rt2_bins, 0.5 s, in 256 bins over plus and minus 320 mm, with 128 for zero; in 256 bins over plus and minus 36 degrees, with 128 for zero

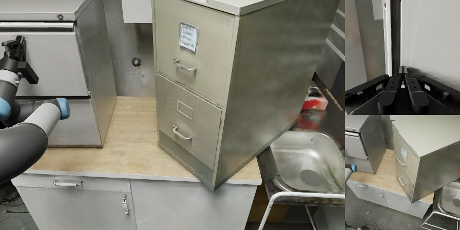R 695 287 597, 91 4 41, 41 2 -91, 1. Camera -208 -288 976, 79 3 -61, 4 -100 0

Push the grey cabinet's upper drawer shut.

0 135 129 128 128 128 128 255
